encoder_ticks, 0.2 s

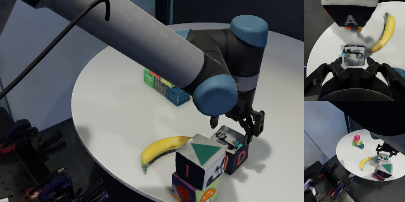R joints -214 -57 95 -128 -90 134, 605 -249 98, 0 0 -100, -20 98 0, 85. Camera 40 -646 719, 49 62 -62, 78 -62 0
-390,1401,3128,593,1026,3577,85

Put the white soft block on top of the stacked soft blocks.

-389,1413,3134,574,1026,3576,85
